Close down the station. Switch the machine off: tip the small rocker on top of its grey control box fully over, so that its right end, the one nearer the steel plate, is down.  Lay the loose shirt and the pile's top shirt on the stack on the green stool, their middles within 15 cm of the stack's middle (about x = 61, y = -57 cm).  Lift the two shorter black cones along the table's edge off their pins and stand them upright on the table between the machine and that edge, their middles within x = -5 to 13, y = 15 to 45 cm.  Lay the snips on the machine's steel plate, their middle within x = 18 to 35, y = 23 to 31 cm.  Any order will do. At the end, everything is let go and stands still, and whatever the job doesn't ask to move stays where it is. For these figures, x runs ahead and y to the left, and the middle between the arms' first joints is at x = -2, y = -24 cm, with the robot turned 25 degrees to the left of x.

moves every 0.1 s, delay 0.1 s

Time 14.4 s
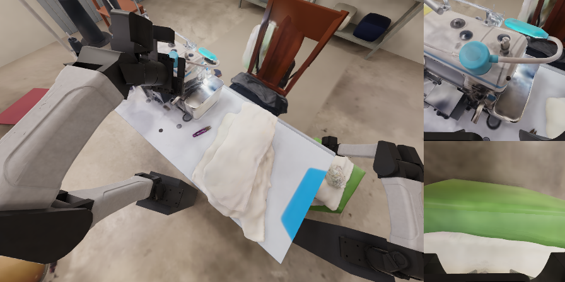C566 R680725308511599512563484576044 L467590340517566573597500476074

R499502497
R499502497
R499502498
R499502498
R499501498
hold
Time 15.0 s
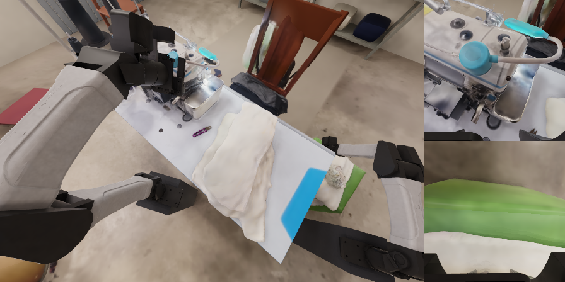C566 R680726308511599511563485576044 L467590340517566573597500476074

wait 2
R499484499
R499467498
R500447498501501500500
R503426512505502499500
R505410521508506499500
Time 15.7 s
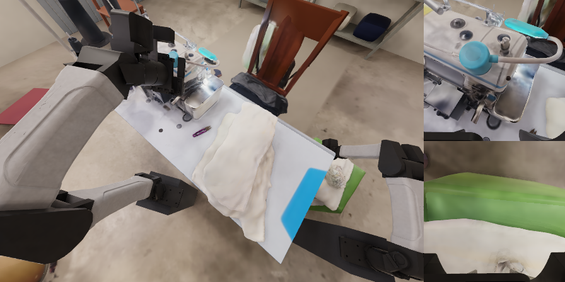C566 R678719300509600504564492577044 L467590340517566573597500476074

R504405520508509500500
R500405511506514502500
R497408503504517504500
R496408499504520506500
R495407498505522506500
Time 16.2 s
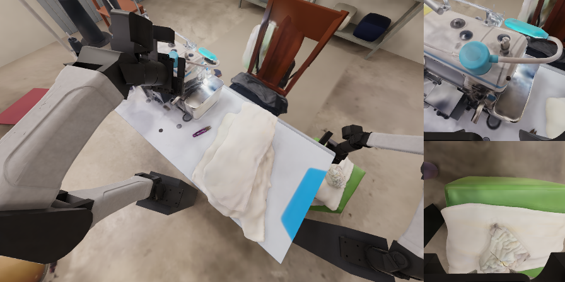C566 R677684301506600502575494566044 L467590340517566573597500476074

R493407499506523506500
R491407502507524505500
R483410505509523505495
R476412506511523505495
R463417504511523505500
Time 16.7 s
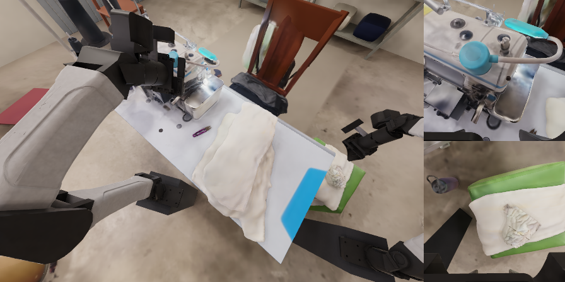C566 R672653295497600499590503542036 L467590340517566573597500476074

R453423502512523505500
R439429501513522506500
R433432497512522506500
R429440489511523507500
R427449485509523508500
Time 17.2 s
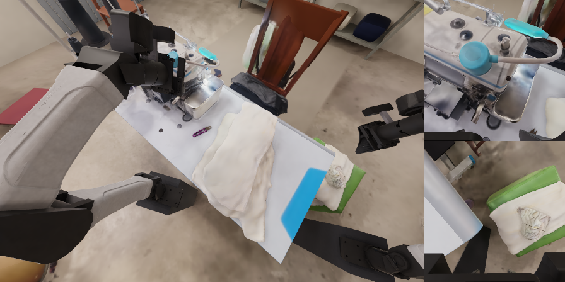C566 R650626294493599512598505519038 L467590340517566573597500476074

R424459481508524509500
R423466480508524509500
R420475480509524509500
R420481481510525509500
R421486479509526508500
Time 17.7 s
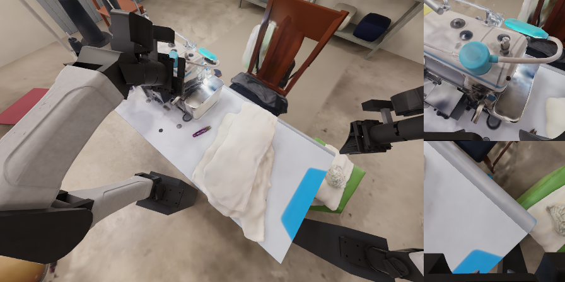C566 R616616287486596525599515499038 L467590340517566573597500476074

R423488478509527507500
R425488480509528507500
R426488482510528508500
R430489485511528508500
R434491486511528507500
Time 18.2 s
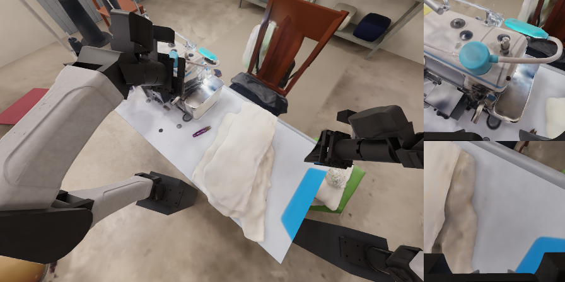C566 R581614278485592537595524479038 L467590340517566573597500476074

R440496490510526506500
R442500497510524506500
R447503502510521505500
R451504503509518505500
R459503504509515505500
